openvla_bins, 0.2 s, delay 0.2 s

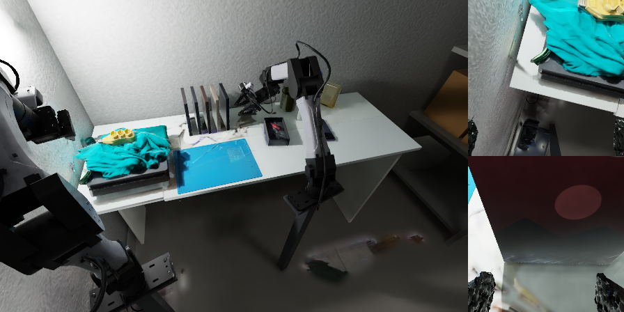R 22 -215 1034, -86 47 22, -24 -73 63, 69. L -434 -33 528, -23 31 92, 88 -34 34, 94. Camera 669, 0 -70 -72

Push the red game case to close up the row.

126 133 134 128 128 128 190 128 128 128 128 128 128 255
